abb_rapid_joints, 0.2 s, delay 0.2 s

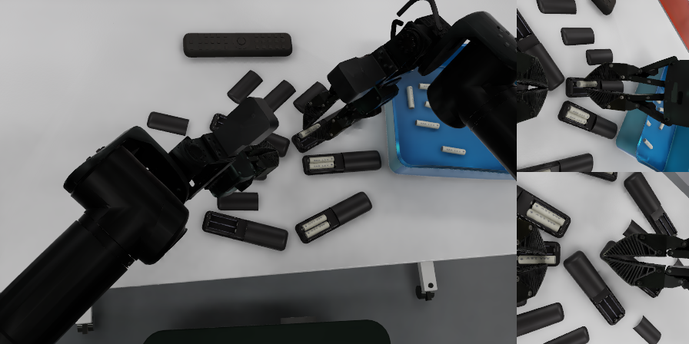R joints -57 -13 54 -49 19 -8 79, 514 -16 37, -15 42 -89, 87 49 9, 10. L joints -28 45 -44 -110 32 44 -22, 464 62 53, 36 -63 -69, -87 -49 0, 0. Camera 161 220 872, 31 -16 -94, -6 -99 14
T_ROB_R: MoveAbsJ [-56.5,-13.1,53.8,-49.1,18.6,-8.0,78.9], vmax, fine, tool0;
T_ROB_R: g_MoveTo 9.7;
T_ROB_L: MoveAbsJ [-28.0,45.2,-44.4,-109.9,32.0,44.3,-21.8], vmax, fine, tool0;
T_ROB_L: g_MoveTo 0.0;

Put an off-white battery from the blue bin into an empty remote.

T_ROB_R: MoveAbsJ [-57.4,-12.1,54.2,-45.2,18.8,-10.3,78.1], vmax, fine, tool0;
T_ROB_R: g_MoveTo 0.0;
